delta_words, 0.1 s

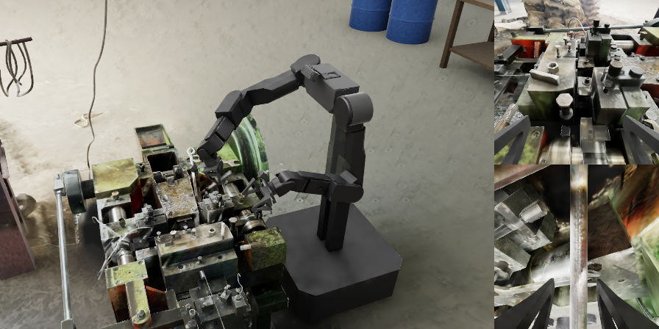R -125 1164 1580, 34 94 -5, 15 0 99, 44. L 9 1080 1327, -88 34 -33, -36 -2 93, 100. Camera 1155, 0 56 83, 100 0 0

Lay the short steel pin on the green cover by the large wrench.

R left 1 away 3 tipaway 0 open 1 L close 1
